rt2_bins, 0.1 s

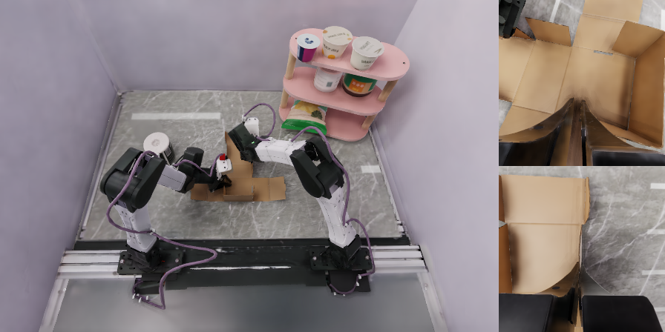R 422 -22 25, 69 -4 -72, 1 -100 7, 1. L 288 60 21, 17 -87 -46, -98 -19 -1, 12. Camera -187 17 949, 51 -3 -86, -2 -100 3

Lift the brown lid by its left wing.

0 126 129 132 128 130 128 254 128 128 128 128 128 128 217
